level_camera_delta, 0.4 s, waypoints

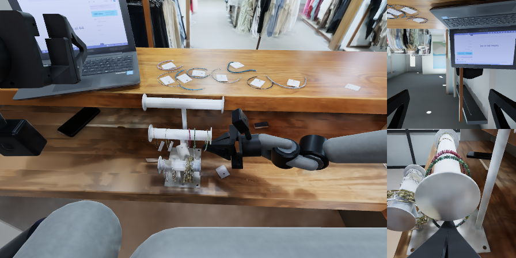R 37 398 324, -97 20 11, 11 0 99, 0. L -196 108 255, 0 37 93, -100 1 -1, 89. Base. Camera 491, 0 71 70, 100 0 0

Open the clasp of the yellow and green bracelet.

R501504504500501491500 B500500500
